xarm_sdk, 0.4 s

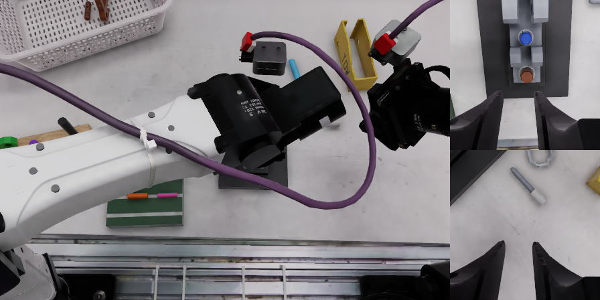R 257 -200 150, 51 49 -71, 70 -71 1, 26. L 230 -20 128, 55 -4 -83, -5 -100 1, 31. Camera -3 17 690, 36 1 -93, 1 -100 -1
right.set_servo_cartesian([256.9, -200.4, 150.5, 179.5, -45.1, 45.0])
right.set_gripper_position(262)
left.set_servo_cartesian([229.7, -20.0, 127.7, 179.0, -33.6, -2.4])
left.set_gripper_position(311)

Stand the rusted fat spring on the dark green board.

right.set_servo_cartesian([256.6, -200.4, 150.2, 179.5, -45.0, 45.0])
right.set_gripper_position(258)
left.set_servo_cartesian([225.5, -25.2, 109.5, 180.0, -32.3, -1.9])
left.set_gripper_position(302)
